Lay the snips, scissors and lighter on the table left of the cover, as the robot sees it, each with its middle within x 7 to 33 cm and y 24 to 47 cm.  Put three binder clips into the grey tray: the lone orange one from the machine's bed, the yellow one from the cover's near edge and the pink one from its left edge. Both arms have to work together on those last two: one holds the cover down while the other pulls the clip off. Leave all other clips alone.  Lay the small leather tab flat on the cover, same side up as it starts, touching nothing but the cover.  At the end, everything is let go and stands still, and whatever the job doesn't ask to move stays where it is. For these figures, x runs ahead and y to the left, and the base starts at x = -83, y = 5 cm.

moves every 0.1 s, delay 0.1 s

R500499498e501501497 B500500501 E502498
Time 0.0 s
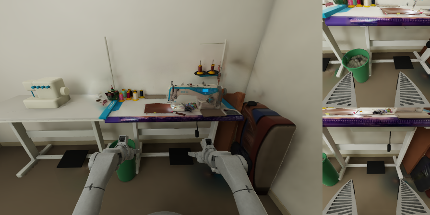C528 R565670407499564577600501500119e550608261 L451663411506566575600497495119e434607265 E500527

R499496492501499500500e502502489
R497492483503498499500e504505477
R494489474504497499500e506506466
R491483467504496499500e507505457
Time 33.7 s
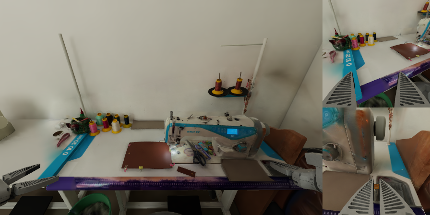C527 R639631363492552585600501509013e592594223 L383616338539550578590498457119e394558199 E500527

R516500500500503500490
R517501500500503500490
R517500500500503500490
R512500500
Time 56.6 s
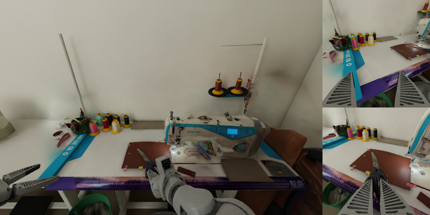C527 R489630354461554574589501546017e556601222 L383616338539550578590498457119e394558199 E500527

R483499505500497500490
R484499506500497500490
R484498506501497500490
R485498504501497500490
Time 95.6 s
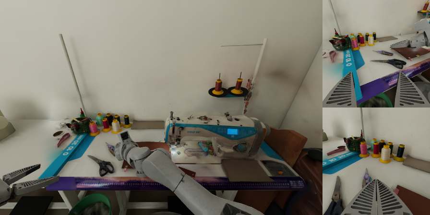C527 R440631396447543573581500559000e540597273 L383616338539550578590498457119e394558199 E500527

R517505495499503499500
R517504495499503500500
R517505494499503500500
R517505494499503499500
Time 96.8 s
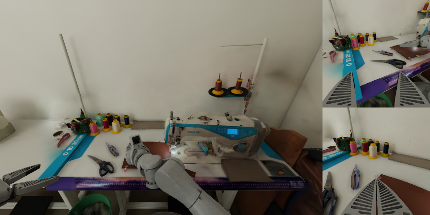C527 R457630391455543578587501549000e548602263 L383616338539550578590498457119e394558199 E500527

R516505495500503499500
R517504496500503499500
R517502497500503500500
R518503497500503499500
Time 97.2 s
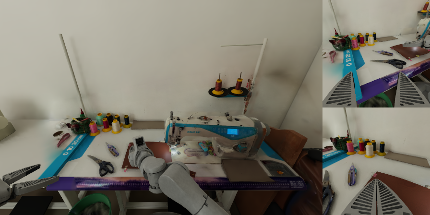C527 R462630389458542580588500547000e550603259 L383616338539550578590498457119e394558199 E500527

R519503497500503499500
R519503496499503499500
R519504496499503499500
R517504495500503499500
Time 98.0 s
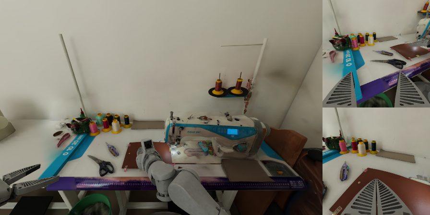C527 R474630386463542583592500540000e555604252 L383616338539550578590498457119e394558199 E500527

R518502497500503499500
R518502496500504499500
R518502496500504500500
R518503496500503500500
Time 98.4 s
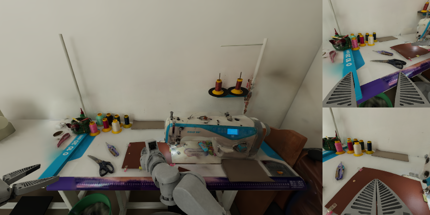C527 R480630385467542585593500536000e557604249 L383616338539550578590498457119e394558199 E500527

R517502497
R517502497500503499500
R517502497500503499500e500500488
R517502497500503500500
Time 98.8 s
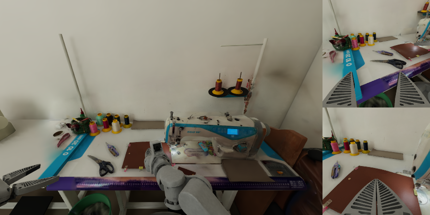C527 R486629384470541586594500533000e559604245 L383616338539550578590498457119e394558199 E500527

R515503495499503500500
R516502495499503500500
R518502496500503499500
R518504495500503499500
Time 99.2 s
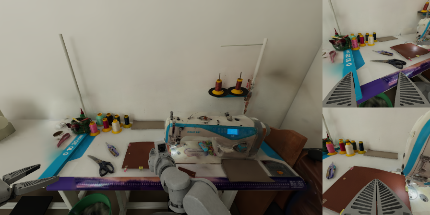C527 R491629382473541587595501530000e559604242 L383616338539550578590498457119e394558199 E500527

R517503496500503499500
R517502497500503499500
R518501498500503499500
R519501498500503500500
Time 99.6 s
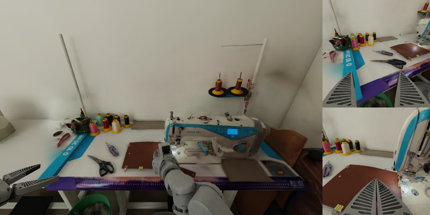C527 R497629381476541588596500526000e561604238 L383616338539550578590498457119e394558199 E500527

R518502498500503500500
R517502497500503500500
R517502496500503500500
R517502496500503500500
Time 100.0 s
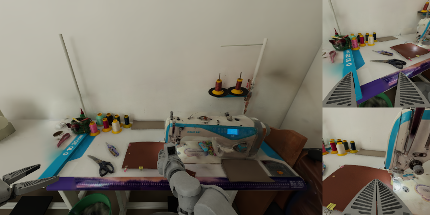C527 R504629380479540589597500523000e563604236 L383616338539550578590498457119e394558199 E500527

R516502497500503499500
R516502498500503499500
R517502499500503500500
R518502499500503500500
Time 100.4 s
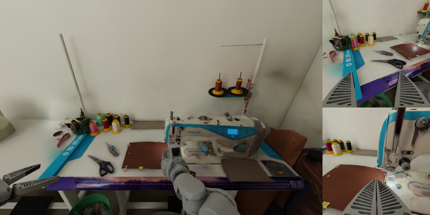C527 R509629379482540590598500519000e565603233 L383616338539550578590498457119e394558199 E500527

R517502498500503500500
R517502498500503500500
R517502499500503500500
R517502498500503500500
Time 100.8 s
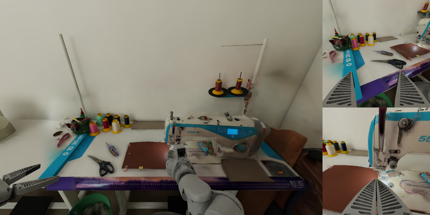C527 R515629379486539591599500515000e566603231 L383616338539550578590498457119e394558199 E500527

R515502498500503500500
R515503499499503500500
R516503500499503500500
R517504500500503499500
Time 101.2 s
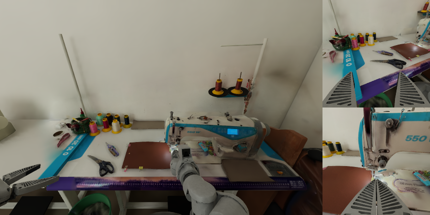C527 R521629379489539591599500511000e567602229 L383616338539550578590498457119e394558199 E500527

R516504500500503499500
R518503501500503500500
R518503501500503500500
R516503500500503500500
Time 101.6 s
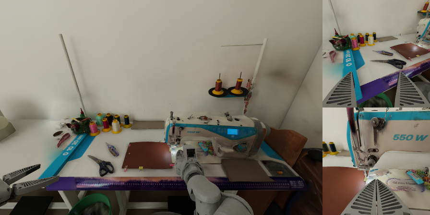C527 R528629380493539592600500507000e568602228 L383616338539550578590498457119e394558199 E500527

R513503500
R515503501499502500500
R515503502499503500500e496499496
R515504501e495499495
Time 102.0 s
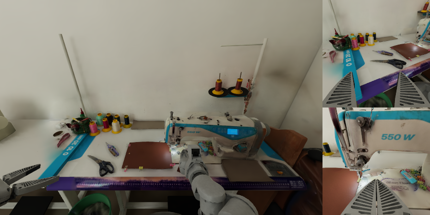C527 R533629381496538592600501504000e568602227 L383616338539550578590498457119e394558199 E500527

R515505501500503500500
R516506501500503499500
R516504502500503500500
R518503502500503500500
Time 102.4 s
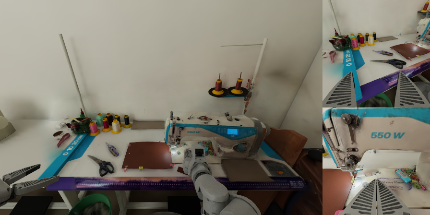C527 R539630382500538592600500500000e568602226 L383616338539550578590498457119e394558199 E500527

R515504501
R513505501499502500500
R514505502499503500500
R516504502500503500500
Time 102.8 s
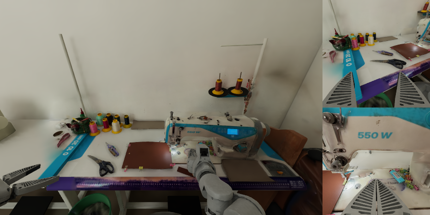C527 R544630383502538592600501497000e568602226 L383616338539550578590498457119e394558199 E500527

R517504502500503500500
R516504502500503500500
R515504502499503500500
R515504502
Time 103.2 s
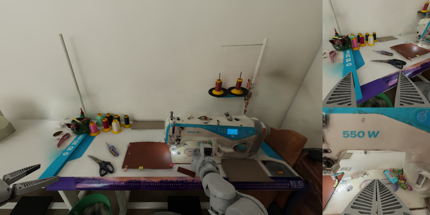C527 R550631384506537593600501493000e568602226 L383616338539550578590498457119e394558199 E500527

R514505502500502500500
R512505501500502500500
R512504501500502500500
R512503501499502500500
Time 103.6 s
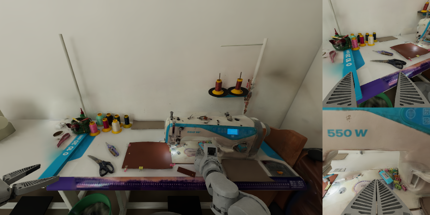C527 R555631385509537593600501490000e568602226 L383616338539550578590498457119e394558199 E500527

R510504501499502500500
R508504501
R509504501500502499500
R508502502
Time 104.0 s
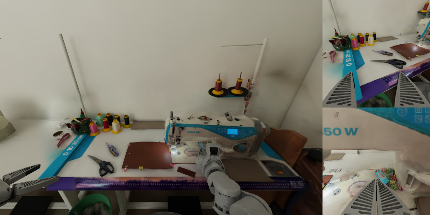C527 R558632385511537592599501488000e568602226 L383616338539550578590498457119e394558199 E500527

R508501502
R508501502500501500500
R507501501
R506501501500501500500
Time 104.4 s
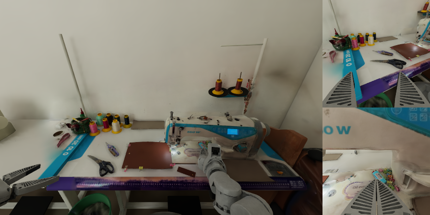C527 R561632386512537592599501487000e568602227 L383616338539550578590498457119e394558199 E500527

R505502501
R506502501500501500500
R507501501
R506501501500502500500
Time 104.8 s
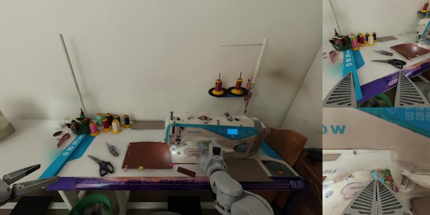C527 R563632386513537592599501486000e568602227 L383616338539550578590498457119e394558199 E500527

R505502501
R506502501
R506501501
R506501501
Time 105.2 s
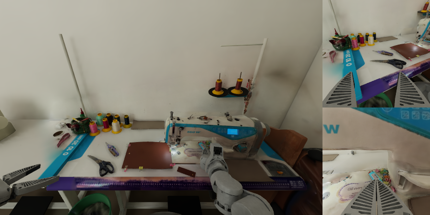C527 R565632387514537592599501484000e568602227 L383616338539550578590498457119e394558199 E500527

R503502501
R502502500
hold
hold
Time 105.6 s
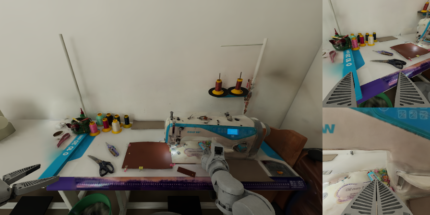C527 R565633387514537592599501484000e568602228 L383616338539550578590498457119e394558199 E500527

hold
R502503506
R503505511
R503503512
R502503513
R502504514
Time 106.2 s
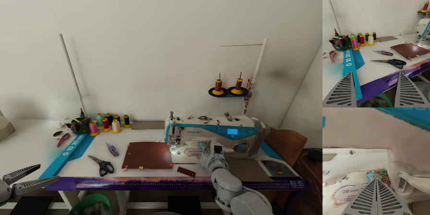C527 R566635391514537592599500484000e568603231 L383616338539550578590498457119e394558199 E500527

R502503512
R502502511500501501500
R502503511
R502504508
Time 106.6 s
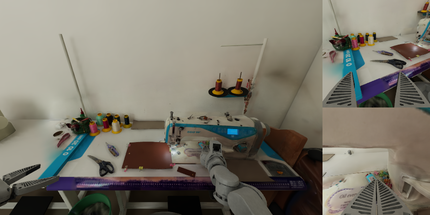C527 R567636395515537592599501484000e567603235 L383616338539550578590498457119e394558199 E500527

R501505506
R500506503
R499506501
R499506500
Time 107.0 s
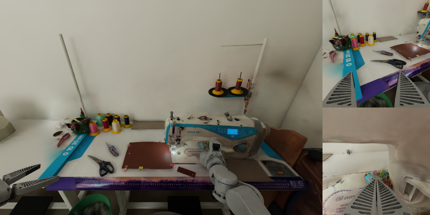C527 R567638397515537592599501483000e567604236 L383616338539550578590498457119e394558199 E500527

R498506500
R493506496
R488505492
R490505492
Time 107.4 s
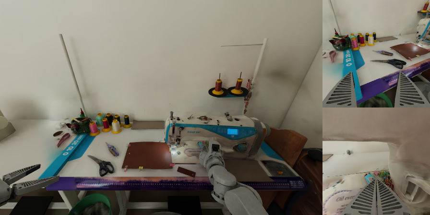C527 R565638396515536592599502483000e566604235 L383616338539550578590498457119e394558199 E500527

R490506491
R488505490
R490505492
R490506492
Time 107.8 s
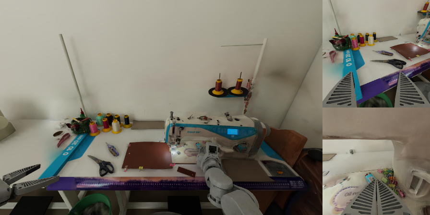C527 R562638394515536592599502483000e565603234 L383616338539550578590498457119e394558199 E500527

R488505490
R489505491
R490506491
R488506490
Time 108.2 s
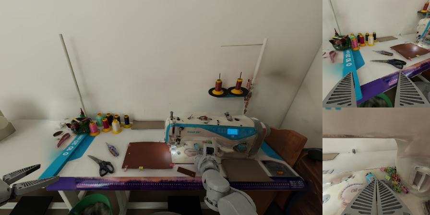C527 R559638392515536592599502483000e564603232 L383616338539550578590498457119e394558199 E500527

R490505491
R490506492
R489506491
R489505491
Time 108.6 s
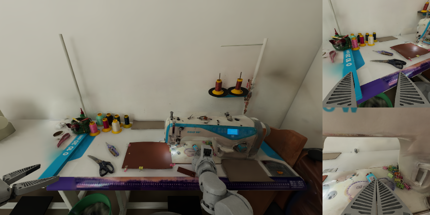C527 R554638389515536592599502483000e562603230 L383616338539550578590498457119e394558199 E500527

R494505493
R497506496
R498500497
R499493497499498499500
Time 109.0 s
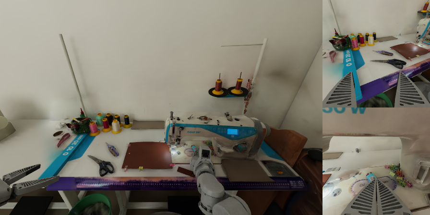C527 R554638389515536592599502483000e563603230 L383616338539550578590498457119e394558199 E500527

R499489498
R501492501498492499536
R501496503497485500536
R503498503498484499525
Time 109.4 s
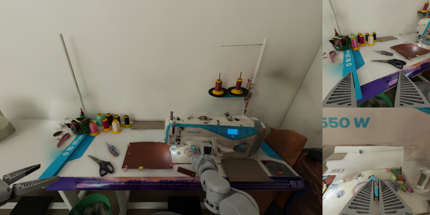C527 R553633391501538593600502498033e569602231 L383616338539550578590498457119e394558199 E500527

R502501501498486498505e527496502
R501503500498489498500e520496503
R500503500498489499500
R501503501498488499500
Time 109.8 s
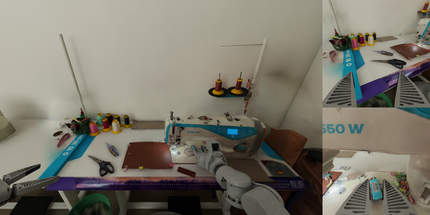C527 R553633392488539591599501513035e579601232 L383616338539550578590498457119e394558199 E500527

R503503501498489499500
R503502502498489499500
R503501503498488499500
R504501504498489499500
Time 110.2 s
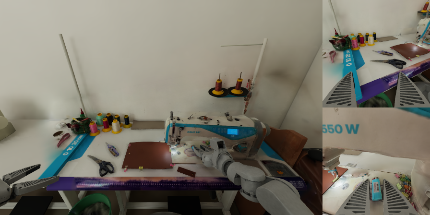C527 R553633393473541587596502529035e588599235 L383616338539550578590498457119e394558199 E500527

R503500503499495499500
R502499502
hold
hold
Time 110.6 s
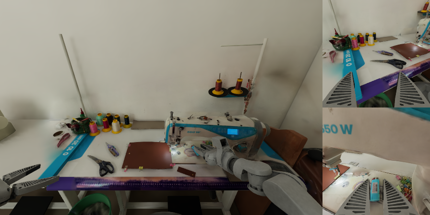C527 R553633394469542585594501533035e591597238 L383616338539550578590498457119e394558199 E500527

hold
R498506501500501500500
R496511503500502500500
R498509504501503499500
R500506505
R499508505500502500500
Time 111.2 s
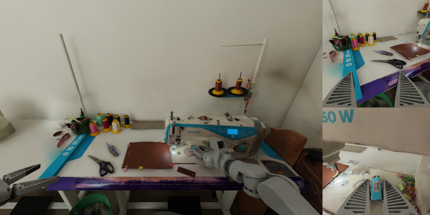C527 R552637395472542586595501531035e589598238 L383616338539550578590498457119e394558199 E500527

R500508504
R500507503
R501506503
R500505502
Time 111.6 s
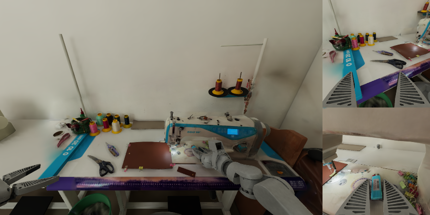C527 R552640396473543586596501530035e588599239 L383616338539550578590498457119e394558199 E500527

R499502502
hold
R499500500501500500465
R499500500501500500465
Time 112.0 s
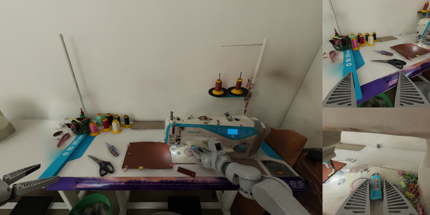C527 R552640397473542587596501529023e588599239 L383616338539550578590498457119e394558199 E500527

R499501499500500500478
R500501499500500500478
R500501499500500500478
R500495499
R501488499
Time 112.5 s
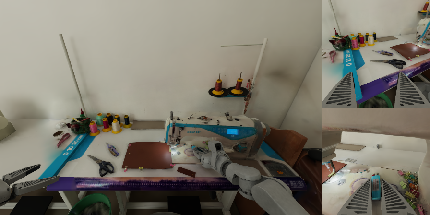C527 R552640396473542587595501530023e588599238 L383616338539550578590498457119e394558199 E500527

R502488499
R503490495
R504490492
R504490491
